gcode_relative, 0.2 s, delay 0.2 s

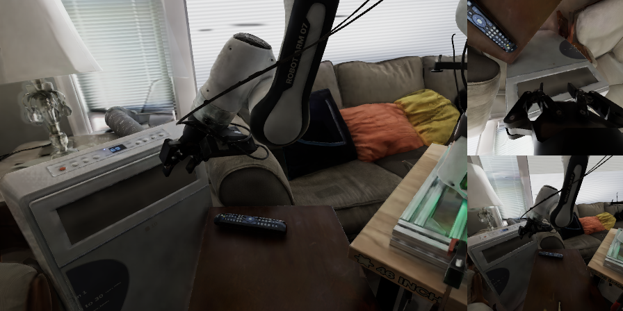R 506 418 220, 49 28 -82, -4 95 30, 64. Camera 2 691 524, 66 -60 -44, -69 -72 -6

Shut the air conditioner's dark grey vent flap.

G91 G1 X1.1 Y-0.3 Z0.3 A0.0 B0.0 C0.0 S89.6
